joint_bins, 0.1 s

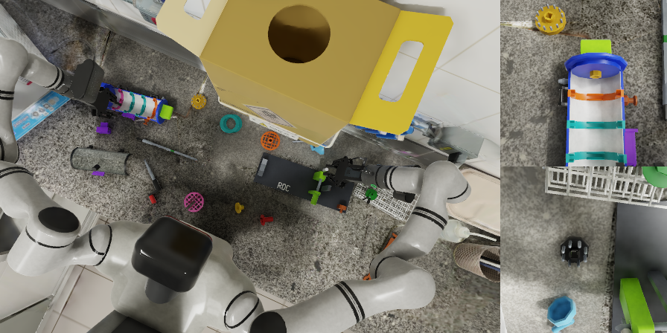R joints 54 68 -117 -31 -71 -97 256, 383 -267 96, -4 50 -86, -100 -8 0, 19. L joints -20 -62 80 70 98 105 -95, 293 412 89, 5 -25 -97, -99 -16 -1, 31. Camera 216 -84 933, 10 4 -99, 41 -91 0

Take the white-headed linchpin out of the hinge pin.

128 128 128 128 128 128 128 64 128 128 128 128 128 128 128 126
